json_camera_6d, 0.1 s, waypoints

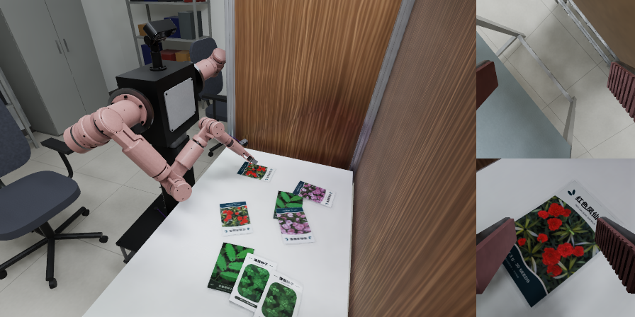R 66 1 1209, 59 41 69, 49 50 -71, 65. L 225 -411 1398, 28 86 43, -87 42 -27, 81. Camera 775, 0 -83 -56
{"right": {"position": [0.066, 0.001, 1.209], "rotation": [0.642, -0.760, -0.098, 0.487, 0.503, -0.714], "gripper": 0.065}, "left": {"position": [0.225, -0.411, 1.398], "rotation": [0.409, 0.302, -0.861, -0.869, 0.416, -0.267], "gripper": 0.081}}

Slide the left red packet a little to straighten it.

{"right": {"position": [0.067, 0.015, 1.215], "rotation": [0.651, -0.754, -0.088, 0.479, 0.498, -0.723], "gripper": 0.063}, "left": {"position": [0.225, -0.411, 1.398], "rotation": [0.409, 0.305, -0.860, -0.870, 0.416, -0.267], "gripper": 0.081}}
